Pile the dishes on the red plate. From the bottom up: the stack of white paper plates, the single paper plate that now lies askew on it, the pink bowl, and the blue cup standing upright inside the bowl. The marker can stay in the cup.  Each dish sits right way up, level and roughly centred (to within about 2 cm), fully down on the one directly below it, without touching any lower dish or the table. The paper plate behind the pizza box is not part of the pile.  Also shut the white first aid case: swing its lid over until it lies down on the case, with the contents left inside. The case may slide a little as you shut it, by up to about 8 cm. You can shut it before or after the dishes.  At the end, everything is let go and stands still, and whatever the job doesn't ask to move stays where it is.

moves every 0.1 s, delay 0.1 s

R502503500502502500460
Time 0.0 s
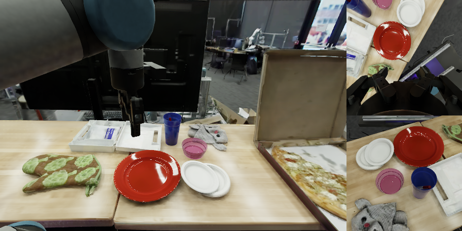C528 R472562348498600496547498412085

R505506500503505500460
R512515500508511500460
R518523500511517500490
R527534501517525500460
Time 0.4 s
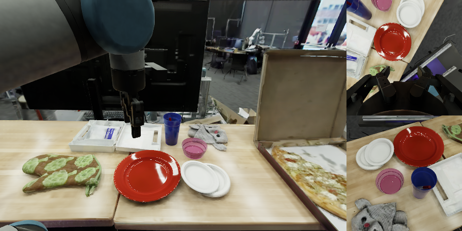C528 R473563348498600500542501409059

R534543501522532500473
R540550501525537500487
R544554501528540500487
R546556501529542500495
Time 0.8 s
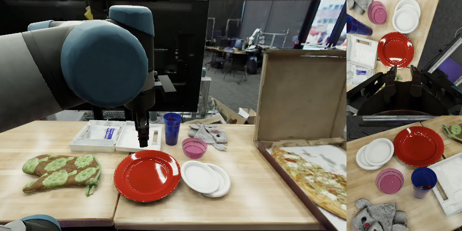C528 R482573348501598519517519403033

R547557501530543500500
R548558501530543500500
R548558500530543500500
R547558500530543500500
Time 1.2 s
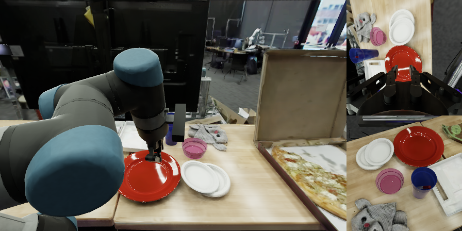C528 R494587349512591541483542411032

R547557499530542500500
R543553499528539500500
R539549499526536501500
R532541499522531501500
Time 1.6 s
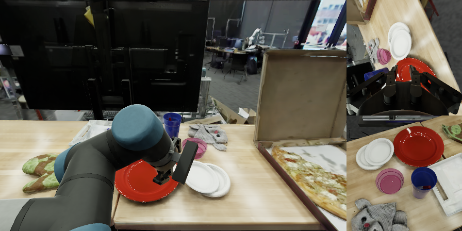C528 R505599349529579554457562434032

R526535499518526501500
R519528499514520501500
R514522499510515501500
R508515499506509501500
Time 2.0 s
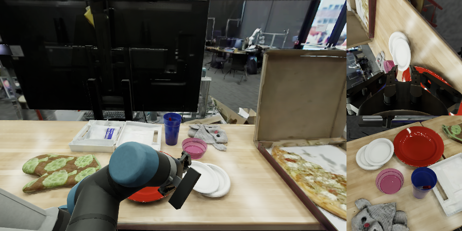C528 R512607349541570558445570454032

R504511499504506501500
R502507499502503501500
R500506499
R500505499
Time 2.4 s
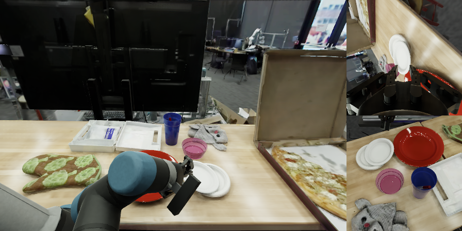C528 R513608349544568558443571459032

R499504499
R499504499
R499503500
hold
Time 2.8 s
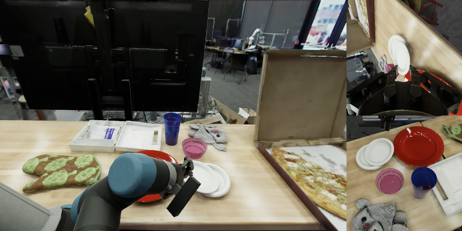C528 R513609349544569558443571459032

hold
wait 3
R501503502
R502508504
R504517507
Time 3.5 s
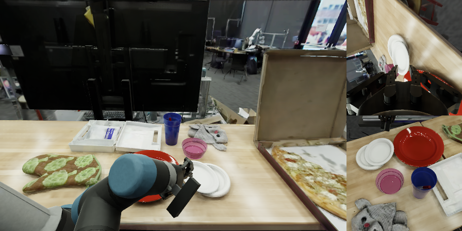C528 R513610349543569558442571459032

R505526510501500500500
R507529513
R509530515
R509526515
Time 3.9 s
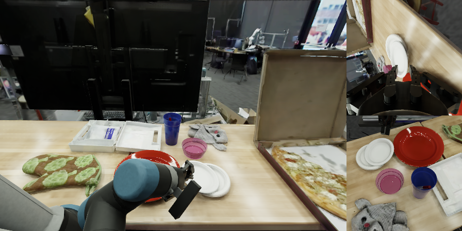C528 R515616352543568559442571460032

R509522514
R507517512
R506513510
R505508507500500500468
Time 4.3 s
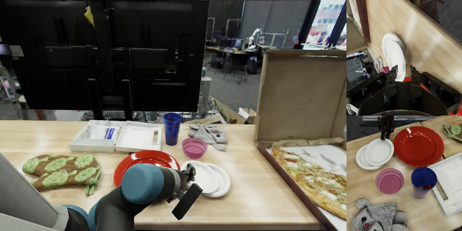C528 R516621355543568559442571460032

R504504505500500500468
R503502503500500500468
R502500502
R502499501501500499479
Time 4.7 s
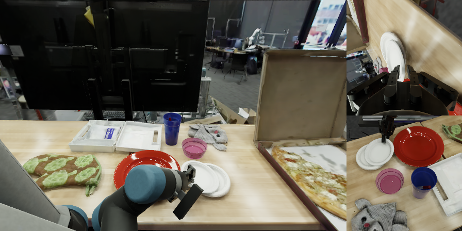C528 R517622356543569559442571460009

R501499501501500499491
R501499501500500499491
R501499500500500500491
hold
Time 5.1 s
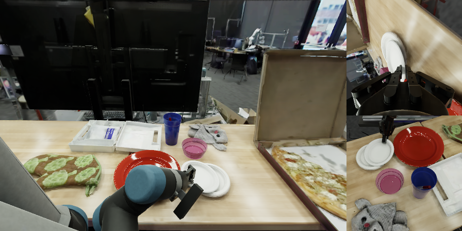C528 R517622356544568559442571460009

hold
hold
hold
hold
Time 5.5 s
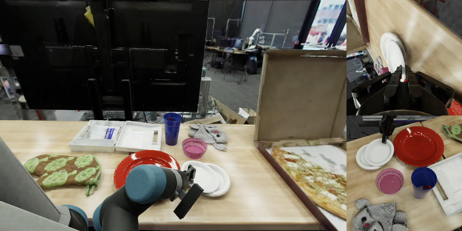C528 R517622356543568559442571460009

hold
R500496500
R500492500
R502488500
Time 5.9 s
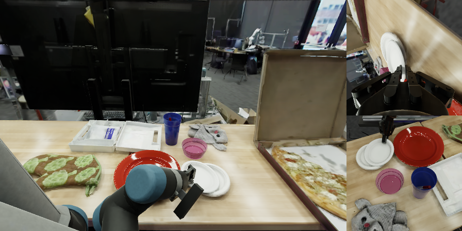C528 R517622356543568559442571460009

R505485500499499498491
R513487501497499495491
R520489501494498492492
R525492501492498489492
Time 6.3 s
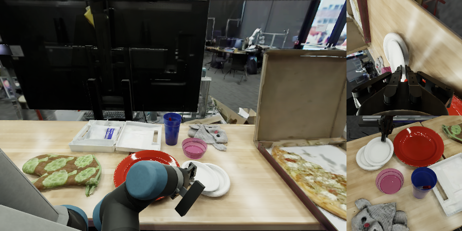C528 R519619356544568558444571459008

R528494501491498488492
R524496501492498490492
R520497502494498492492
R514498502496499495492
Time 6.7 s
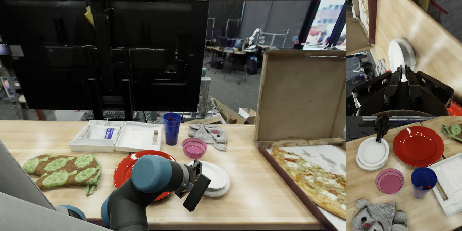C528 R525617356549568554451573453008

R508499502498499497492
R505499501
R502500501
hold
